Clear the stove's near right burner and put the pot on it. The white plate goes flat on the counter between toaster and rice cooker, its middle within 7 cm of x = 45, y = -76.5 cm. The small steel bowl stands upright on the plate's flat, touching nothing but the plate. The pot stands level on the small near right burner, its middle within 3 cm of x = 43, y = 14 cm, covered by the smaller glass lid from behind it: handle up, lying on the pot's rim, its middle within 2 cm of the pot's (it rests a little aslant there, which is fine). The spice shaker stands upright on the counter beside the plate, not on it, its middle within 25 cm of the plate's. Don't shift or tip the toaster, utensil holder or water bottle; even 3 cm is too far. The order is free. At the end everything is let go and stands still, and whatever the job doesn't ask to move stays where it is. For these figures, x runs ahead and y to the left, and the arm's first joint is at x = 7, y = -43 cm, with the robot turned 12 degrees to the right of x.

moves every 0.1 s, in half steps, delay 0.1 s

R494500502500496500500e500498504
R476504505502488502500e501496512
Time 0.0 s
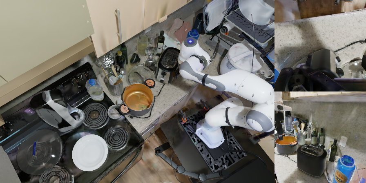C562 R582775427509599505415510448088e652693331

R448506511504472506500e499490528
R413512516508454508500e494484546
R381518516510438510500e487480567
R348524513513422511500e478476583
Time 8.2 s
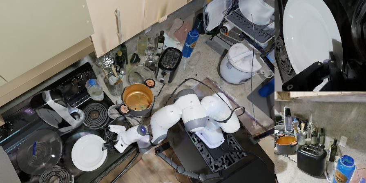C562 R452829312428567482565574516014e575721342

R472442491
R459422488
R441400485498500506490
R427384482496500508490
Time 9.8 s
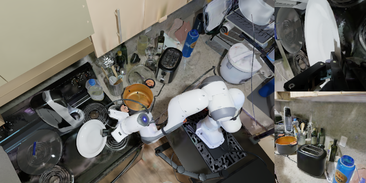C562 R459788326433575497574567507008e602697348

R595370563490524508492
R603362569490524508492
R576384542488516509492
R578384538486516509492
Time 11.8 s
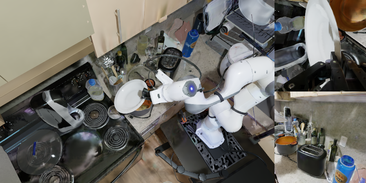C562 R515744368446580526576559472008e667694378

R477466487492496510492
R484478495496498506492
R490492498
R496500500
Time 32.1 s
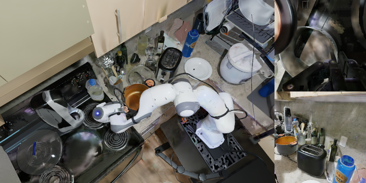C562 R464830366511596525463527411004e569727362

R500498502500502500495
hold
hold
hold
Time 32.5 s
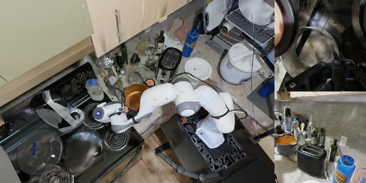C562 R464830366511596525463528411004e570726362

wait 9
R502504498
R502504498
R502504498
R500504498
hold
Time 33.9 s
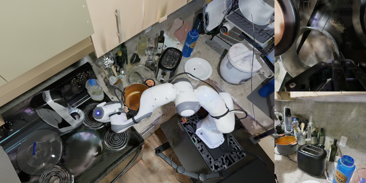C562 R464830366511596525462527412004e570726362

hold
hold
hold
R483478487
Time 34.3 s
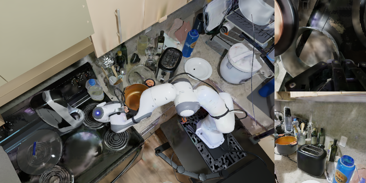C562 R464830366511596525462527412004e569727362

R465458476
R446426459
R431404445
R461388448
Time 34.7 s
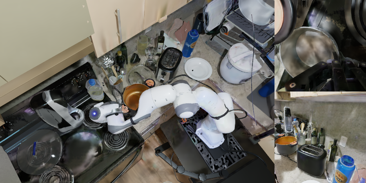C562 R460823363512596525462528412004e568728360

R496382454
R540384468
R573382478
R599376485
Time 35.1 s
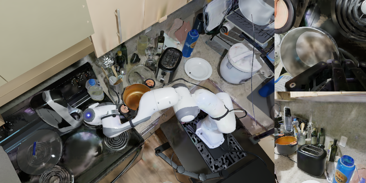C562 R458804354511596525463527411004e570726356

R620376488
R628382492
R632390494
R618410498
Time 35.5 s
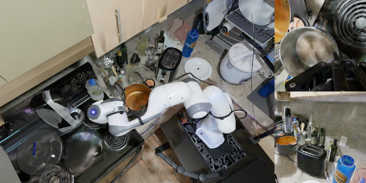C562 R471785350511597524464526410004e581712356

R604428499
R576460504
R552486507
R535504510
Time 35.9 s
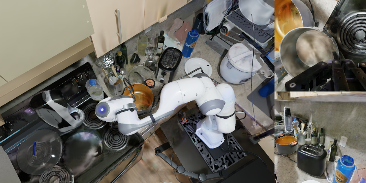C562 R481774349511596524465527410004e590703356

R525512511
R519510511
R512506507
R508502504
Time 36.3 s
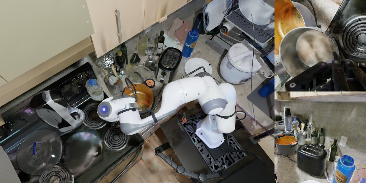C562 R483776350513596524463527411004e593702356

R504502502
hold
hold
R496502502
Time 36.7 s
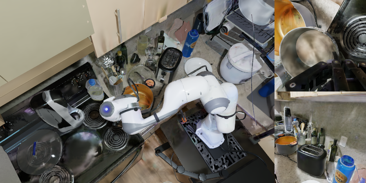C562 R485776350511596525462527411004e594701357

R494500502
R494500502
R494500502
R494500500
R494500500
R494500500
R494500500
R494500500
R496500500
R496500500
R496500498
R496500498
hold
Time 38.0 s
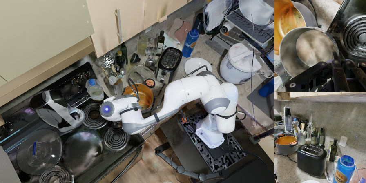C562 R484776350511596525462527412004e594701357

hold
hold
hold
hold
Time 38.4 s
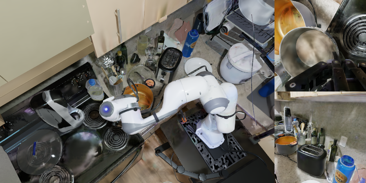C562 R483776350511596525462527411004e594701357

hold
R507500520502500500496e508496504
R516500575506506500496e519488515
R534502659508514500496e540476530
R570504755510524500496e566462547
R568502713506520500496e564464539
